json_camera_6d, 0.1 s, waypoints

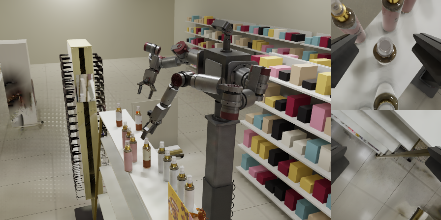R -155 -93 2334, -30 93 22, -83 -36 42, 82. L -91 124 1601, -42 73 54, 50 -30 81, 60. Camera 848, 0 -94 -34
{"right": {"position": [-0.155, -0.093, 2.334], "rotation": [-0.473, 0.053, -0.880, -0.830, -0.363, 0.424], "gripper": 0.082}, "left": {"position": [-0.091, 0.124, 1.601], "rotation": [-0.755, -0.610, 0.241, 0.503, -0.304, 0.809], "gripper": 0.060}}

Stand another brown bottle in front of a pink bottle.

{"right": {"position": [-0.156, -0.093, 2.334], "rotation": [-0.472, 0.052, -0.880, -0.830, -0.363, 0.424], "gripper": 0.082}, "left": {"position": [-0.091, 0.115, 1.599], "rotation": [-0.758, -0.606, 0.243, 0.503, -0.304, 0.809], "gripper": 0.059}}
